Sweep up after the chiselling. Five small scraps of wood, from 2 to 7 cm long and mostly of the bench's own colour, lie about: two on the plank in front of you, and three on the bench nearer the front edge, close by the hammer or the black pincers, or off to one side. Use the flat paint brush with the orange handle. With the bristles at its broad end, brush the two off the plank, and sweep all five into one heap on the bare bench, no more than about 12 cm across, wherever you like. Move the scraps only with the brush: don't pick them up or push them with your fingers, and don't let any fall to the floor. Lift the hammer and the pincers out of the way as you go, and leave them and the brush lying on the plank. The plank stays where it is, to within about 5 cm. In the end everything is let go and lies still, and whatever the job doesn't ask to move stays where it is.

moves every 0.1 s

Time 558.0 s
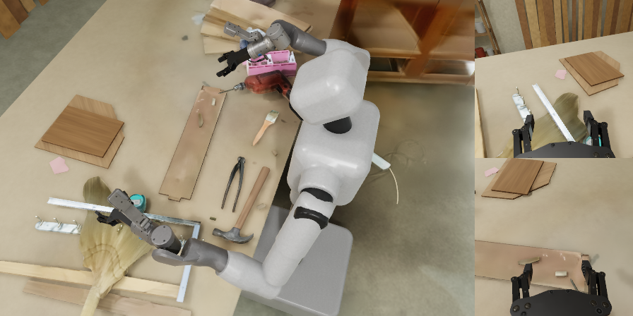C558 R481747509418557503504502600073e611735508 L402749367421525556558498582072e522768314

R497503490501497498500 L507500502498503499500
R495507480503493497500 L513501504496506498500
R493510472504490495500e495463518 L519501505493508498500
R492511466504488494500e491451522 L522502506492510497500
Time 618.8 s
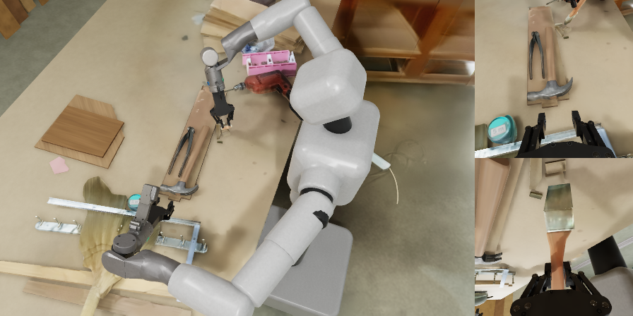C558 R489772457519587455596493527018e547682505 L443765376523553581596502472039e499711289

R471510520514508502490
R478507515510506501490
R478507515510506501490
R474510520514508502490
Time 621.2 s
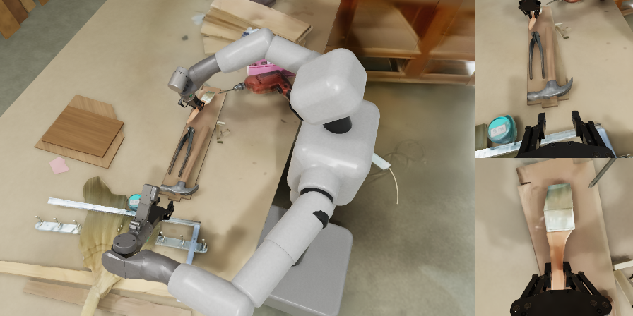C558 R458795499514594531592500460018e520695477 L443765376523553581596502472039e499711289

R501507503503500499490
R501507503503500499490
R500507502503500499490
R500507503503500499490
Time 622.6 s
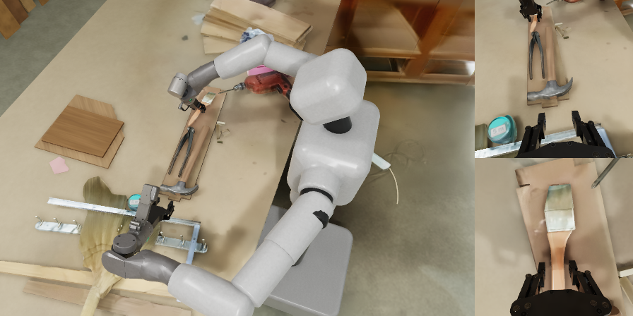C558 R459799500516592536591500460035e519699475 L443765376523553581596502472039e499711289

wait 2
R500493500
R500485500
R501472500496500503500
R502465499492500505500
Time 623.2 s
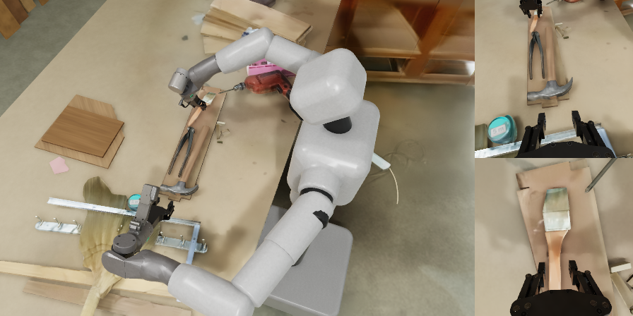C558 R460792499514594532592500460035e521693478 L443765376523553581596502472039e499711289

R502462499488501506500
R502465497486500507500
R502473498489500506500
R501480498492500504500
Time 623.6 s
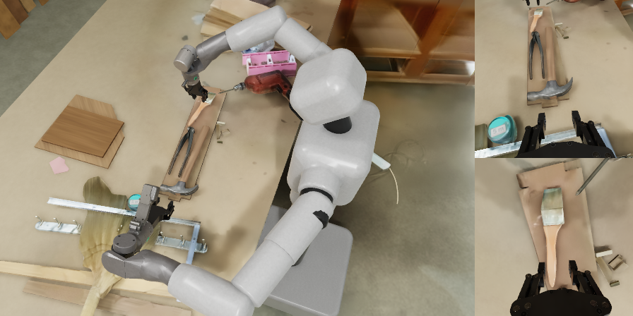C558 R461781499507598517592500460035e529683488 L443765376523553581596502472039e499711289

R499490498496500502500
R499496499
R500499498
hold
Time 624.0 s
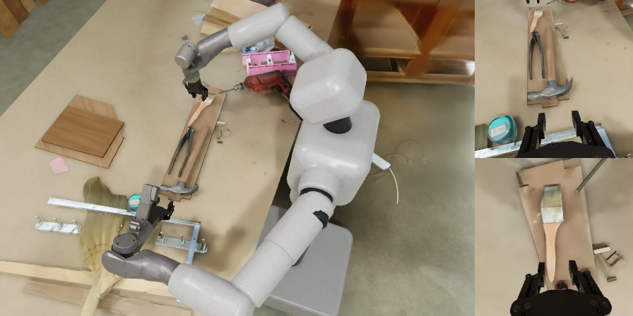C558 R461779499507599515592500460035e530682489 L443765376523553581596502472039e499711289

hold
R499498500
R499499500
hold
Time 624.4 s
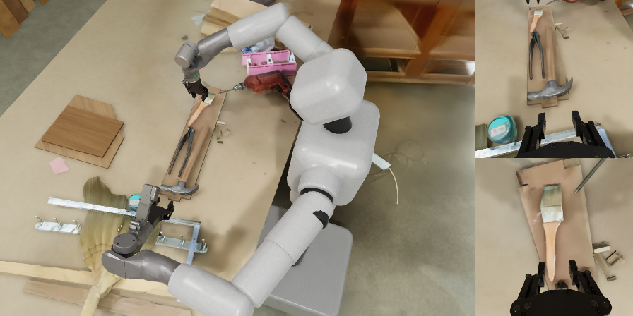C558 R461779498506599515592500460035e530682489 L443765376523553581596502472039e499711289

hold
hold
hold
hold
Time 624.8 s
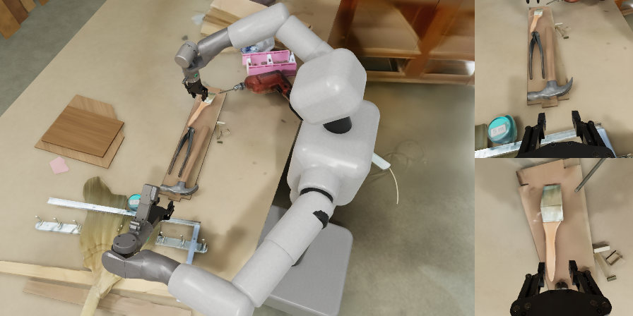C558 R461779498506599515592500460035e530682489 L443765376523553581596502472039e499711289

hold
hold
hold
hold
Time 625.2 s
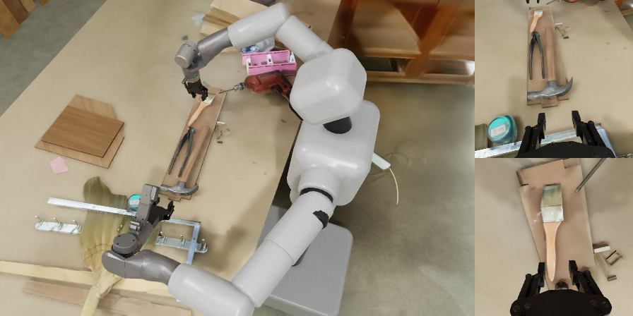C558 R461779498506599515592500460035e530682489 L443765376523553581596502472039e499711289

hold
hold
hold
hold
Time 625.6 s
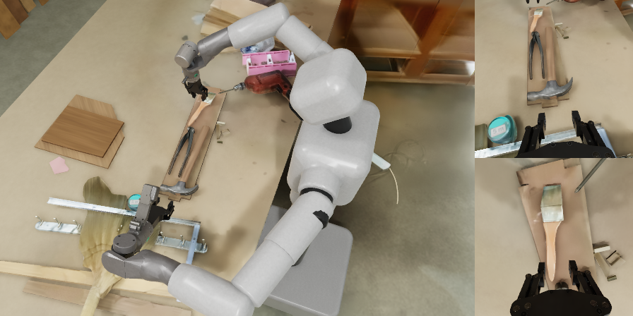C558 R461779499506599515592500460035e530682489 L443765376523553581596502472039e499711289

done
